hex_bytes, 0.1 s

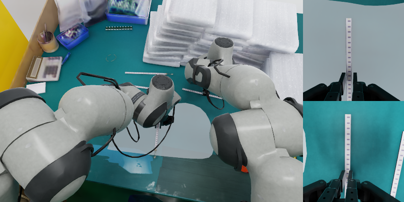R 265 940 570, 0 100 0, 28 0 96, 10. L 31 932 390, 0 100 0, 99 0 -10, 17. Camera 954, 0 87 49, 100 0 0

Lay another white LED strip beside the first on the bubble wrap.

800800800800800800FEA8017FD7A5800800800CB9
